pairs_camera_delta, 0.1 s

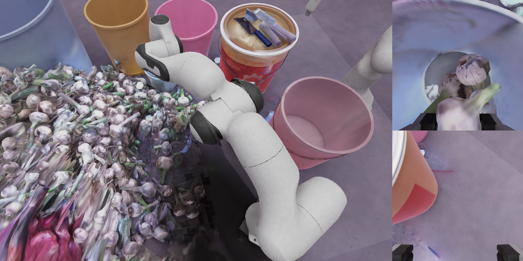R 483 -512 839, -6 34 94, 60 -74 31, 78. L -169 -307 1011, -13 37 92, 43 86 -29, 38. Camera 900, -1 -43 -90

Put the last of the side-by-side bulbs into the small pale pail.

L: position x=+0 y=+0 z=+0 grip=+12
